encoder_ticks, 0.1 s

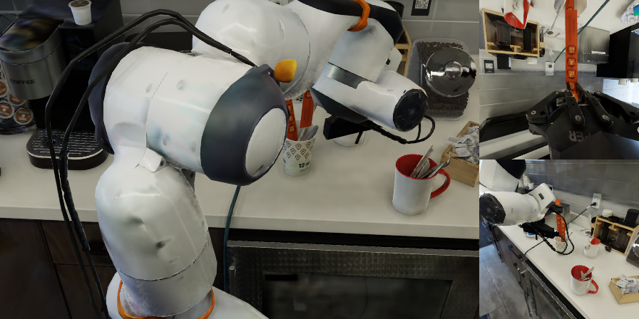R joints -26 -12 -4 -133 96 128 -122, 597 -158 328, 88 41 -26, -42 91 0, 17. Camera -465 -130 901, 78 10 -62, 11 -99 -2
1755,1915,2003,530,3145,3502,662,17

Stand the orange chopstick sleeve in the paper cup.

1761,1936,2006,511,3177,3511,618,0
